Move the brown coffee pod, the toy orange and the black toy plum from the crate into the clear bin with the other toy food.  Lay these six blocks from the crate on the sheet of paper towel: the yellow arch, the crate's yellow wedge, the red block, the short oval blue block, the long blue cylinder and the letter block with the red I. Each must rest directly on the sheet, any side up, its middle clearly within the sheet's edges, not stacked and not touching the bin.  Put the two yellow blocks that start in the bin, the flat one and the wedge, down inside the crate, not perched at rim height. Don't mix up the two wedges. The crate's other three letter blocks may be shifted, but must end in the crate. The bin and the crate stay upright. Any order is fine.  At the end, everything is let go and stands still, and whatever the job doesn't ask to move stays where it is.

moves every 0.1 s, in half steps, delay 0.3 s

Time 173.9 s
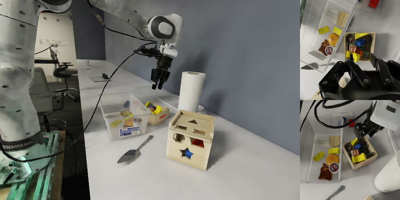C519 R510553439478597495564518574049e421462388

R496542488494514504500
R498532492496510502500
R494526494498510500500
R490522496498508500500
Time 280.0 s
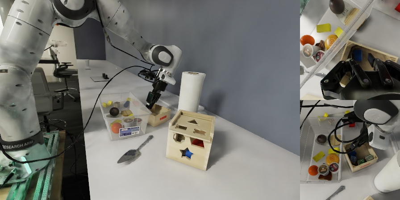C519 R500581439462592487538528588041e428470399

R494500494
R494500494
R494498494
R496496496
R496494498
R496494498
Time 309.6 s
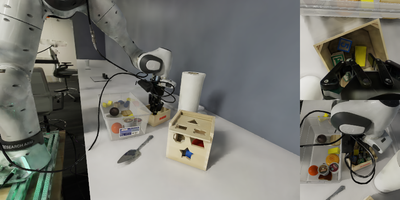C519 R507589441488599502459493591041e422463393

R450342487504502472500
R414356477504502470500
R388374471506502470500
R374414465506502472500
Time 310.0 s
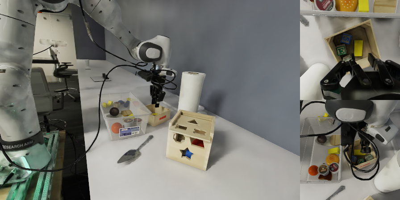C519 R509573441496600502459496591041e415459388

R372450463508502472500
R376476463508500474500
R382510465508500474500
R388534467508500474500
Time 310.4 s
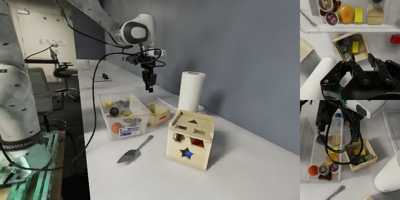C519 R499554438511599502460502592041e397452375

R396548469508500474500
R416568471508500474500
R436582473508500474500
R450590475506500476500
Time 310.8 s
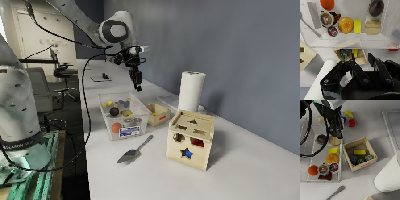C519 R484554435522597503461506592041e382450364

R470590482506500482500
R484578488506500490500
R496566494506500496500
R504556500
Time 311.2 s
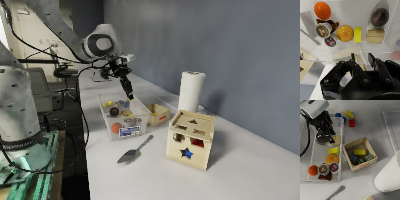C519 R476565432534594505462509592041e375451361

R506546502
R504540504
R504532504
R504528506
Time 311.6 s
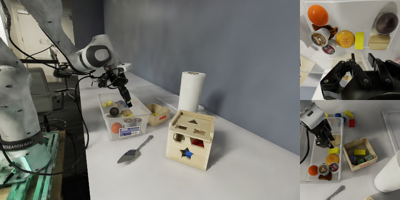C519 R476574430537593505463509592041e378451366

R504524506
R506522506
R506522506
R506516506
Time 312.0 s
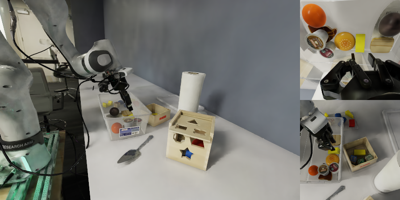C519 R476579430536593505463509592041e382450369

R504512508
R502506508
R500502508
R498502506
